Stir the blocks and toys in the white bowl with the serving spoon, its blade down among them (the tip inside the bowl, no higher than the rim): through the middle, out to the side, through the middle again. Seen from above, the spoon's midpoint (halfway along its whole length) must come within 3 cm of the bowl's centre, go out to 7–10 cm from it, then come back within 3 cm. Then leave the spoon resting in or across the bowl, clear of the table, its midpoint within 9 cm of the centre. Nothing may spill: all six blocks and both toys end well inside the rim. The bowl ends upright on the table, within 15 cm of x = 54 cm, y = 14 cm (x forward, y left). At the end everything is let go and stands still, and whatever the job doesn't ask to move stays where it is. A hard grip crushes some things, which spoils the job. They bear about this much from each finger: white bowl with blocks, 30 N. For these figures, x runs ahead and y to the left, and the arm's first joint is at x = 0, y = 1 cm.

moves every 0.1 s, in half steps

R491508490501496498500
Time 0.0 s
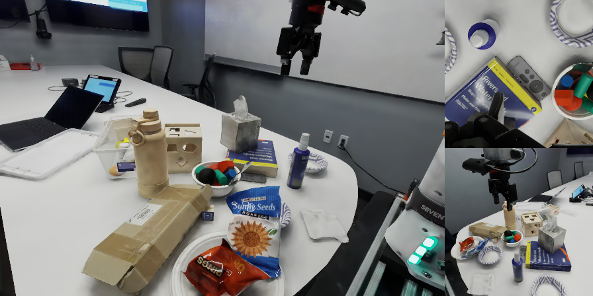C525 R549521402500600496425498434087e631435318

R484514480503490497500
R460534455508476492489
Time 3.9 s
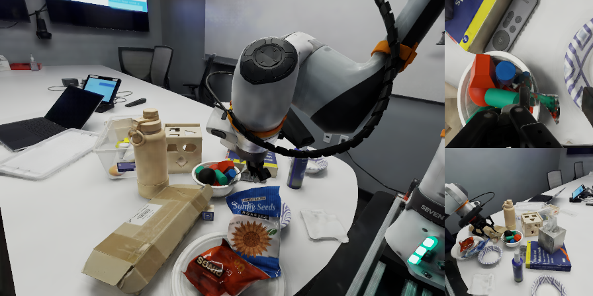C525 R522574378509579560543551426048e595433338

R491512516511506500500
R489498511509506499500
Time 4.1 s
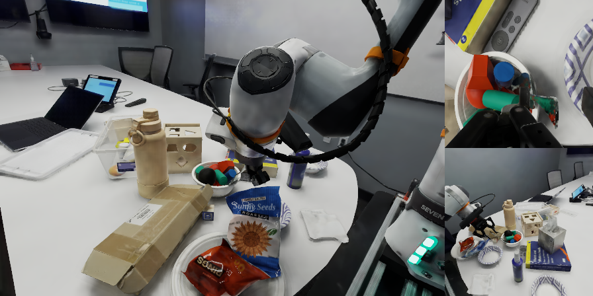C525 R522577379510579561544552426048e592434341

R492492510508506501460
R492490510508506501460
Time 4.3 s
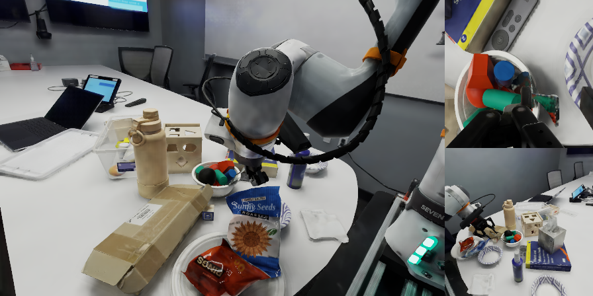C525 R521577379510579561543552426041e591434341

R494490508508506501460
R496490509508506501464
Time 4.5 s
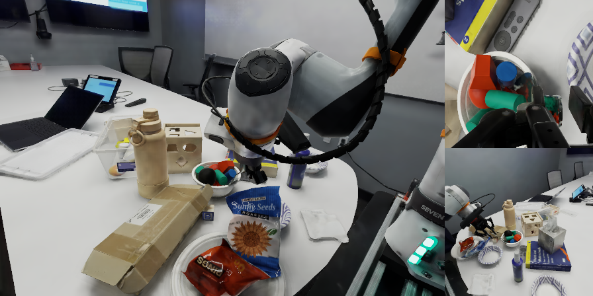C525 R521576379510578562543553427023e591434341

R496494505506506500473
R497496503503504499482
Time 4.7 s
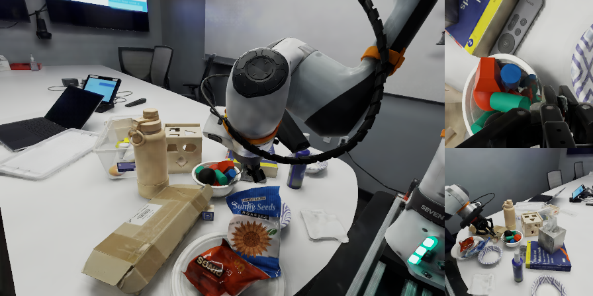C525 R521576380511577563541554427007e591434341

R498500499500502500491
hold
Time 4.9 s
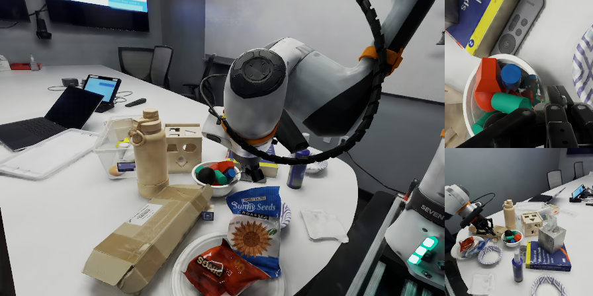C525 R521576380511577563541554427004e590434342

hold
hold
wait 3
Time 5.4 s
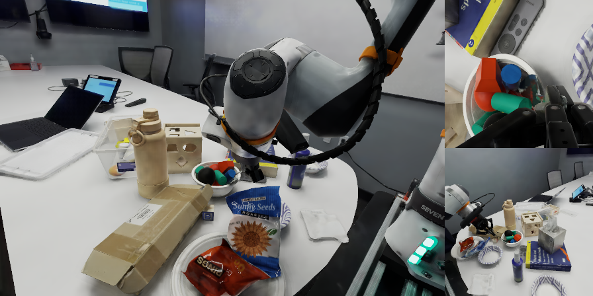C525 R521576380511577563541555427003e590434342

hold
hold
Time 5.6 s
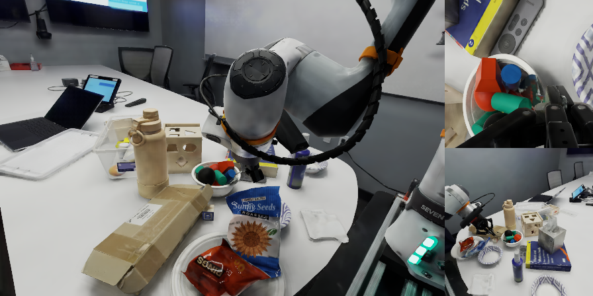C525 R521576380511577563541555427003e590434342

hold
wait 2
R497492501496500498497
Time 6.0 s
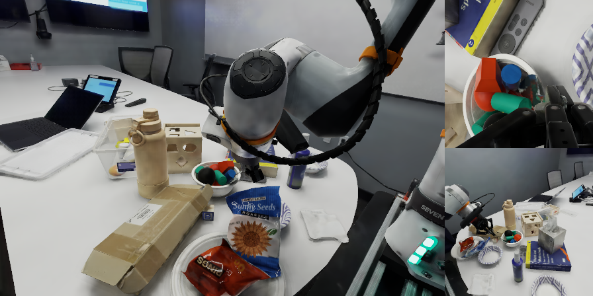C525 R521576380511577563541554427003e590434342

R495484502493500497497
R491468507486500492497
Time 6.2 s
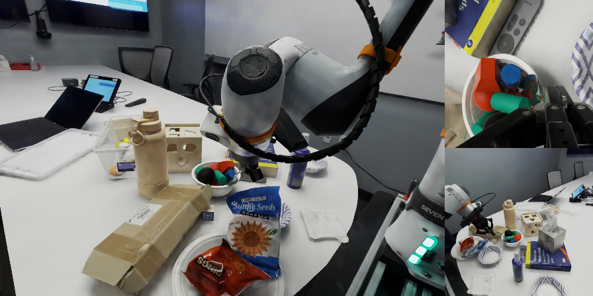C525 R520575380513578562540553425003e591434341

R486454512479498489497
R481444518471498486497
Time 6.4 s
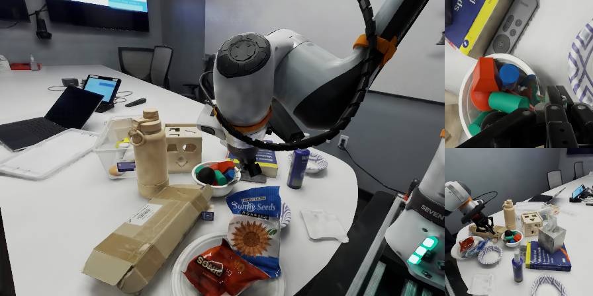C525 R520573379516581557541547422003e592434341

R478438526467496486497
R476438537463496484497
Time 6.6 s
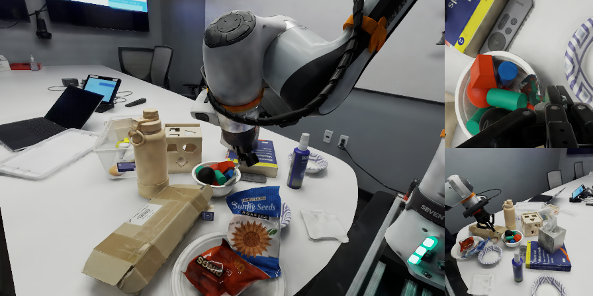C525 R518569380519585549543538418003e594433340

R474440546461496484497
R472444556459498478497
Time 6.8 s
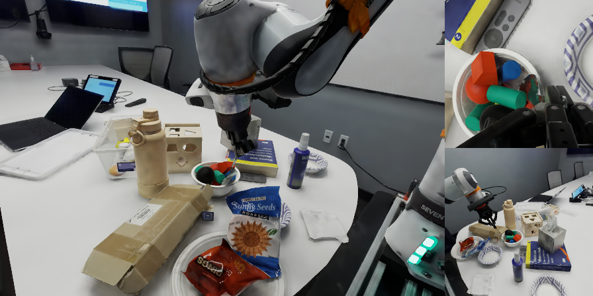C525 R516565383522589540544528415003e595433340

R470448561455498477497
R465458563452498475497
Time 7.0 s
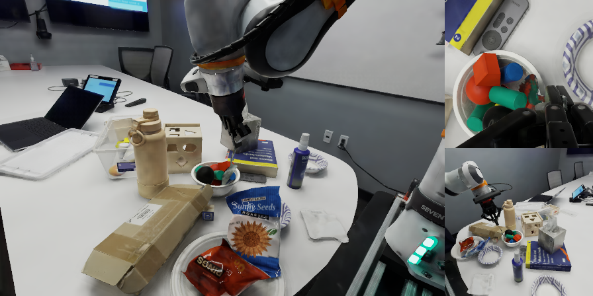C525 R514560386527591531545516412003e594433342

R459470565450498475497
R455484570449500472497
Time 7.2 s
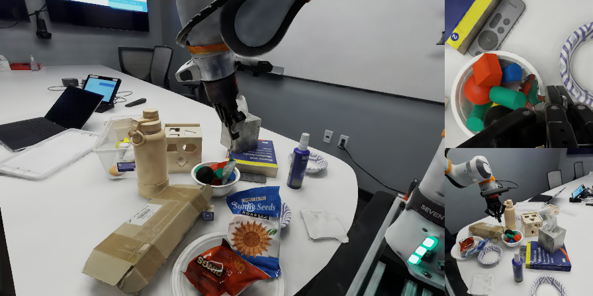C525 R513557390532592520546503411003e591435347

R451494570447500471497
R447504573444502472497
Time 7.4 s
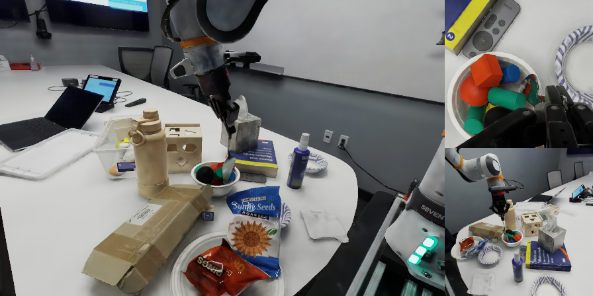C525 R510556394539592509545490411003e585438354

R445510574444502472497
R448514572448502474497
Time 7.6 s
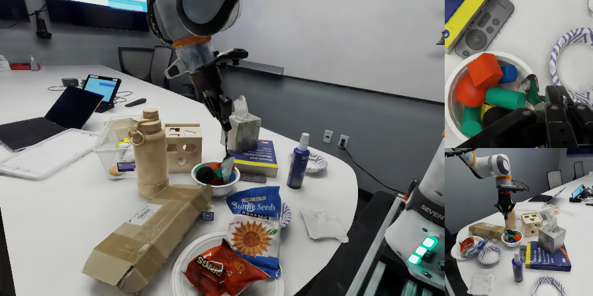C525 R508556399545589498543475413003e579443361

R451516566451502477497
R459516552461502484497
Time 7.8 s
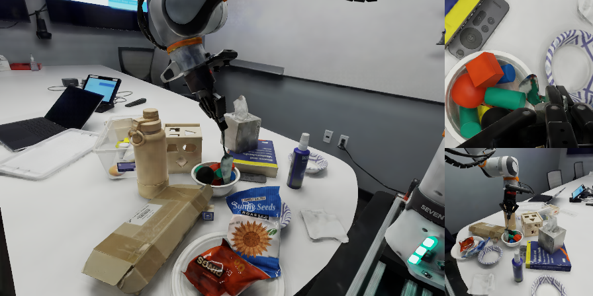C525 R506557402550586490542466416003e574448367

R467510538472502488497
R483502525484502497497
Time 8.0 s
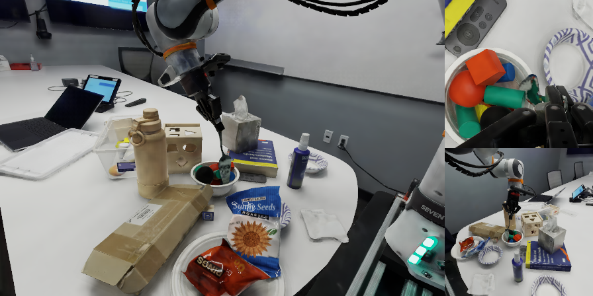C525 R504559404553583482539457419003e568455373

R498492514492500503497
R515484500501498513497
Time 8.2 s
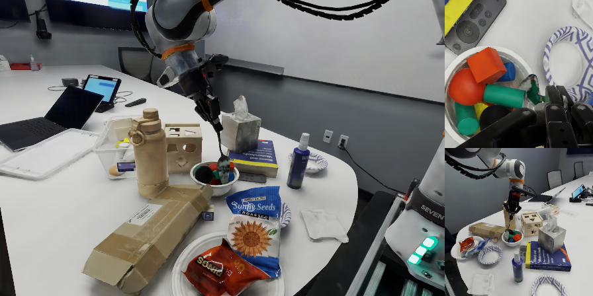C525 R503560405553582480539455420003e568456374

R531480489509498521497
R543478475517496527497
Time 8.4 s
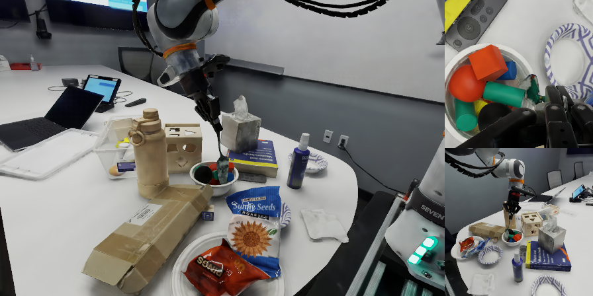C525 R503560404550584481541458419003e570454372

R557476463526496531497
R568476453534496532497
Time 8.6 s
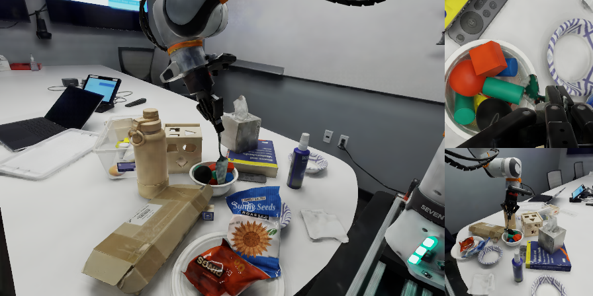C525 R504559401544589486545465418003e575448368

R577480446539496532497
R581486441543498531497
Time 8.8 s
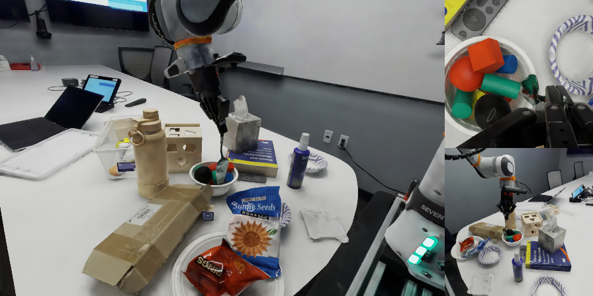C525 R506558397538592494549475416003e581442360

R584492440546500530497
R581500441548500531497
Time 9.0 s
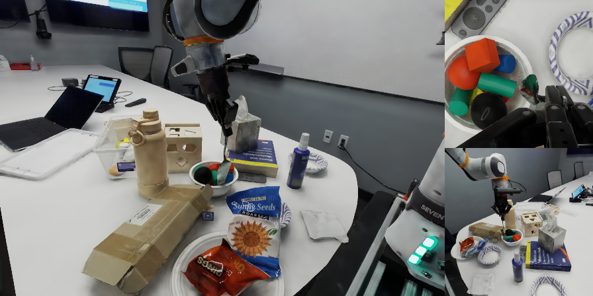C525 R510558392531595503550486414003e588436352

R579504442549500527497
R570508447550500525497
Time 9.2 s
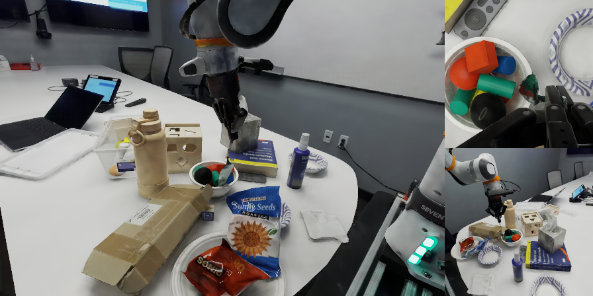C525 R513558387524596513550499413003e595433344

R562512450550500521497
R548508468541500515497
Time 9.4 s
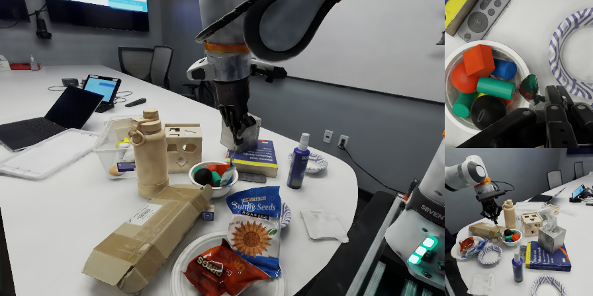C525 R516559382519595523550511414003e600432337

R535504484532502511497
R524502499519502506497
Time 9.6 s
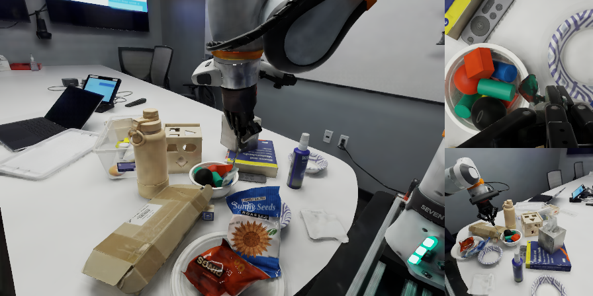C525 R518560380518594529549517415003e602432334

R518500510514500504497
R512500514509500504497
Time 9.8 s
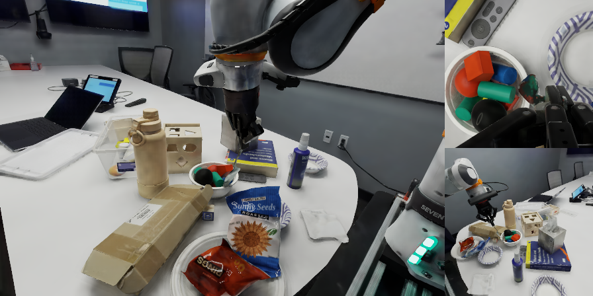C525 R518560380517594531548519415004e603431333

R509500515507498503497
R508498512507498503497
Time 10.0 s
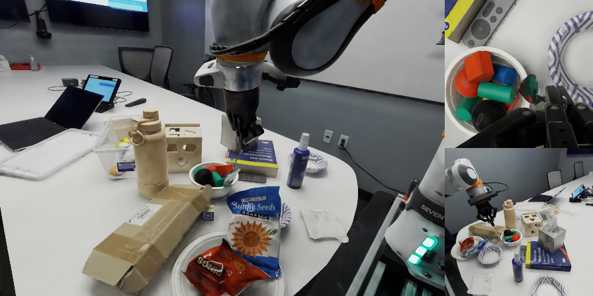C525 R519560380517594531548519415004e603431333

R507498514507498503497
R508498512506500502497
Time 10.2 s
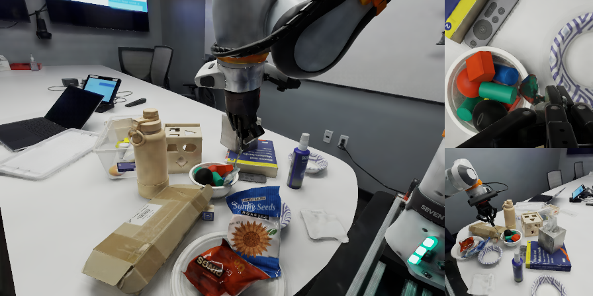C525 R519560380517593532549520415004e603431332

R507496509
R504496506
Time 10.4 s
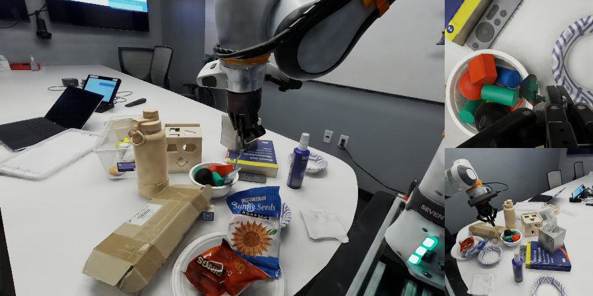C525 R520560381516593533549521415004e604431332

R500498504
hold
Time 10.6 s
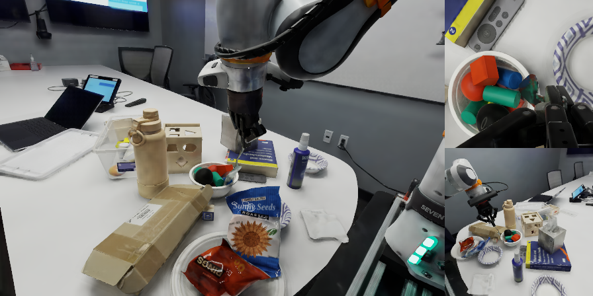C525 R520559381516593533548522415004e604431331

hold
hold
